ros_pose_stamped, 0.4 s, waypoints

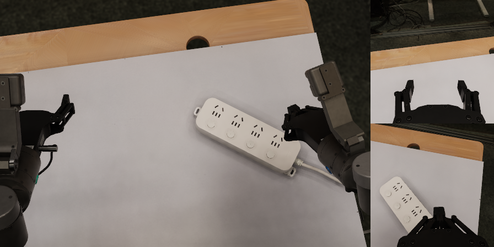R 408 -191 146, 67 17 -72, 23 -97 -1, 0. L 470 228 206, 81 -13 -58, -16 -99 -1, 72. Camera 156 39 1050, 27 -4 -96, -15 -99 0
right_pose: {position: {x: 0.4081, y: -0.1906, z: 0.1461}, orientation: {x: -0.922, y: -0.109, z: -0.370, w: 0.047}}
right_gripper: {position: 0.0000}
left_pose: {position: {x: 0.4704, y: 0.2284, z: 0.2061}, orientation: {x: 0.885, y: -0.076, z: 0.458, w: 0.032}}
left_gripper: {position: 0.0724}

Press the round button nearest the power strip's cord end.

right_pose: {position: {x: 0.3764, y: -0.1695, z: 0.1043}, orientation: {x: -0.938, y: -0.140, z: -0.315, w: 0.047}}
